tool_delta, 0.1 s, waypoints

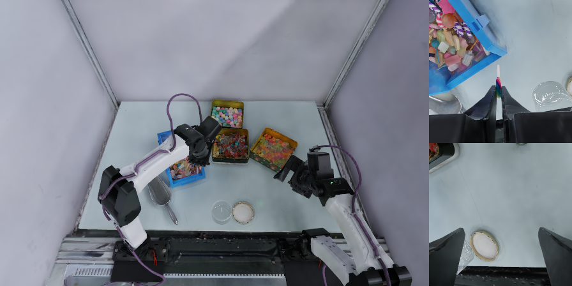R 269 816 380, -19 79 59, 83 45 -34, 84. L -55 788 445, 6 92 38, 97 4 -25, 4. Camera 951, 0 83 56, 100 0 0

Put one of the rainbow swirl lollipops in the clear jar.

R500500500 L478522480493502512496
